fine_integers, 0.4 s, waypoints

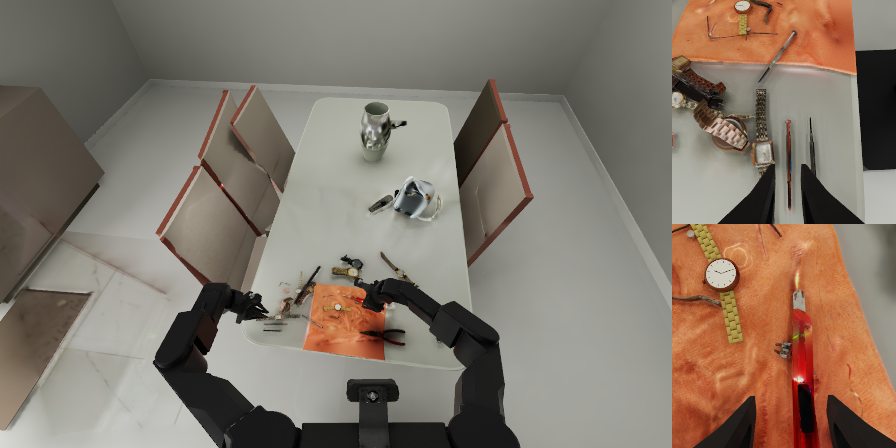R 526 -32 35, 19 45 -87, 92 -40 0, 43. L 455 340 83, -1 -73 -68, -100 3 -1, 16. Camera -53 43 1200, 64 3 -77, 1 -100 -3
52613,-3162,3459,-23384,-15375,-6009,4308,45478,34034,8282,17101,-17618,7510,1606

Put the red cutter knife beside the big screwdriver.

53329,-3928,1531,-23550,-15263,-5856,3935,45475,34051,8278,17104,-17621,7505,1669
